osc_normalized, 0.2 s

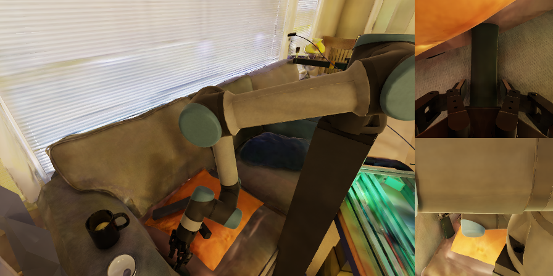R 301 467 88, -1 57 -82, -95 25 18, 49. Camera -75 672 907, 59 -60 -55, -72 -70 0

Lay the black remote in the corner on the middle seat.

[-0.003, -0.006, -0.005, 0.000, 0.000, 0.000, 0.79]
